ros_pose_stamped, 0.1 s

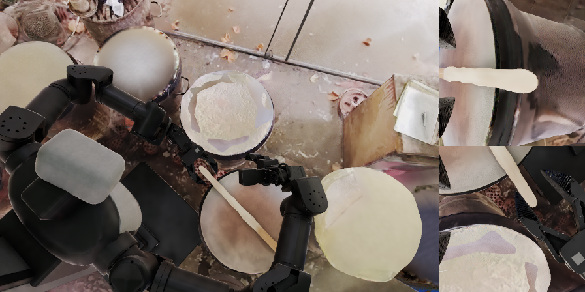R 432 -236 188, -7 48 -88, 67 67 31, 47. L 317 -155 98, -6 -78 -62, 100 -7 -2, 53. Camera 218 -292 1262, 18 17 -97, 68 -73 0
right_pose: {position: {x: 0.4320, y: -0.2356, z: 0.1875}, orientation: {x: -0.342, y: -0.907, z: -0.218, w: 0.118}}
right_gripper: {position: 0.0470}
left_pose: {position: {x: 0.3173, y: -0.1554, z: 0.0980}, orientation: {x: 0.656, y: 0.618, z: -0.322, w: 0.290}}
left_gripper: {position: 0.0529}

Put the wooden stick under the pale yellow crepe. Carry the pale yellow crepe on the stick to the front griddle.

right_pose: {position: {x: 0.4319, y: -0.2356, z: 0.1874}, orientation: {x: -0.341, y: -0.907, z: -0.218, w: 0.118}}
right_gripper: {position: 0.0471}
left_pose: {position: {x: 0.3223, y: -0.1558, z: 0.1408}, orientation: {x: 0.658, y: 0.614, z: -0.318, w: 0.299}}
left_gripper: {position: 0.0532}
